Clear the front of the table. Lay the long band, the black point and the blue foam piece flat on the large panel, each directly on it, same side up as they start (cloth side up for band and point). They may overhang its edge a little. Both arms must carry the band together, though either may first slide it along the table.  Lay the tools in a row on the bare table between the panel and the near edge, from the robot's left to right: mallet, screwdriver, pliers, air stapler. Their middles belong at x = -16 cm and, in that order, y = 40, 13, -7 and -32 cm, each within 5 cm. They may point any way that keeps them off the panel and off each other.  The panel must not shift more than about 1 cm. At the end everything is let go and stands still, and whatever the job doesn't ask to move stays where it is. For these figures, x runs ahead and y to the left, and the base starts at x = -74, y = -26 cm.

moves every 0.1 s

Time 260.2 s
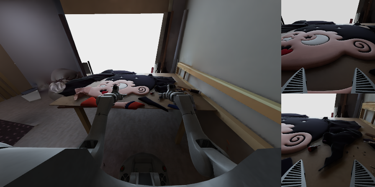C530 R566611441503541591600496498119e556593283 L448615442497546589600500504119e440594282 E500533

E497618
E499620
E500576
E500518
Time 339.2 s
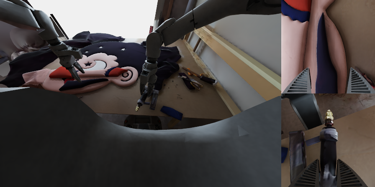C554 R505622336486596477409497542043e585505323 L384613374498600501519501402096e398484300 E500554

R479501501
R477501500
R470500501
R474500501
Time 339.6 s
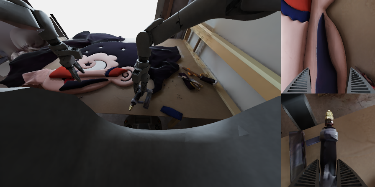C554 R494622338487596476409497541043e576508326 L384613374498600501519501402096e398484300 E500554

R477502501500499500490
R471503502500498500490
R467506502
R473509500
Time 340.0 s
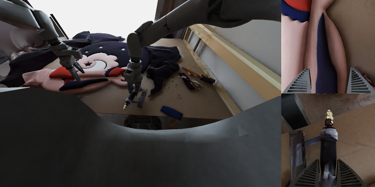C554 R484624340487596477408497539043e566512327 L384613374498600501519501402096e398484300 E500554

R479508498
R487510497e482505500
R492511497e486503499
R496510500
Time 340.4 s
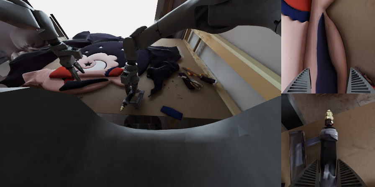C554 R479628340487596476408497539043e560516327 L384613374498600501519501402096e398484300 E500554

R496508499
R498509497
R499508499
R500506500
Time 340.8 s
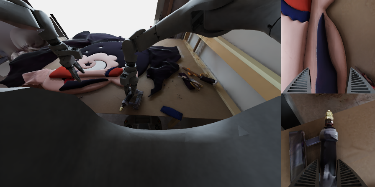C554 R477631340487596476408497539043e558518327 L384613374498600501519501402096e398484300 E500554

R501506499
R501507499e494498499
R501506499e494497500
R499501500500499500527
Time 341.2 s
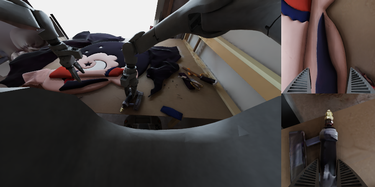C554 R477633340487596476408497539044e557518326 L384613374498600501519501402096e398484300 E500554

R500500500500499500527
R501501500499500500525
R502501500499500499505
R503501498
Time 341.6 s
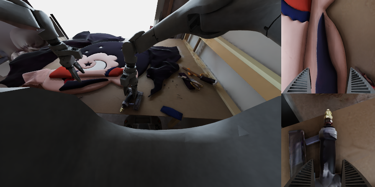C554 R477633341487596476408497539069e557518326 L384613374498600501519501402096e398484300 E500554

R502501497
R502501497
R502501498
R502501498
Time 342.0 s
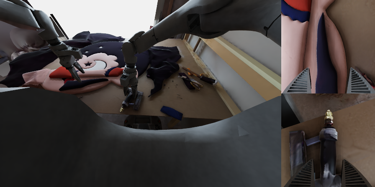C554 R477633340487596475408498539069e556518326 L384613374498600501519501402096e398484300 E500554

hold
hold
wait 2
R502486504
R503471508
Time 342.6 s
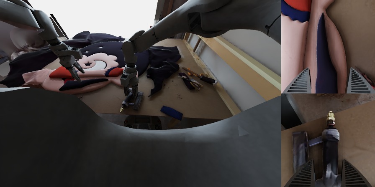C554 R479631340488596475408499539069e557516326 L384613374498600501519501402096e398484300 E500554

R502455514501500501511
R502446516501500501511
R502453515501500501506
R501464513
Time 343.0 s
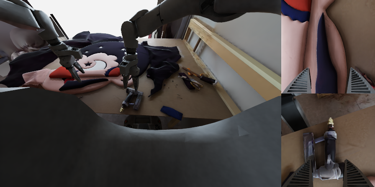C554 R480613344488596474408499538079e559508327 L384613374498600501519501402096e398484300 E500554

R500480508
R498491505e500489499
R497496502e499492499
R497497504
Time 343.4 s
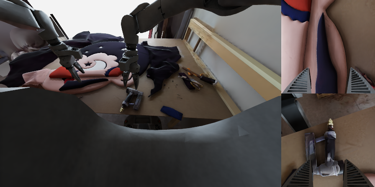C554 R480610345488596474408499538079e559505326 L384613374498600501519501402096e398484300 E500554

R498497503
R498498503
R498498502
R498498501
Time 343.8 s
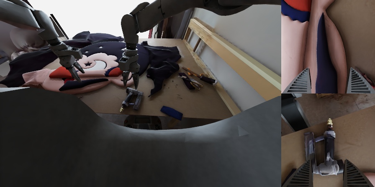C554 R480610346488596475408498539079e560504326 L384613374498600501519501402096e398484300 E500554

hold
hold
R503499505500502501500e504499500
R513498519500508501500e514499500
R532497539500517502500e528500500
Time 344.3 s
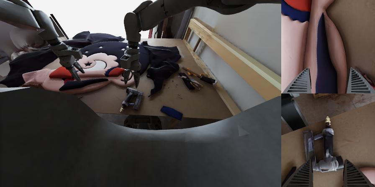C554 R483609351484596476411496545079e564504326 L384613374498600501519501402096e398484300 E500554

R551497557500527503500e543501498
R570496569499534505500e554502494
R589497573499538506500e560505488
R608498572499542506500e565507481
